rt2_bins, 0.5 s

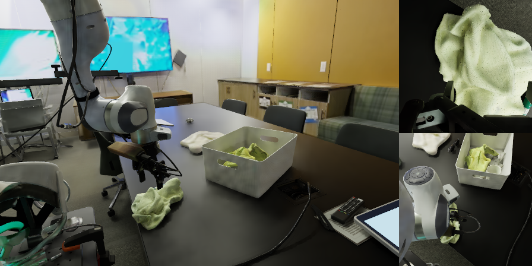R 387 277 104, 0 0 -100, -48 88 0, 88. Camera 269 -441 505, 38 88 -29, 91 -41 -5

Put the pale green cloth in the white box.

0 129 129 95 128 128 128 2
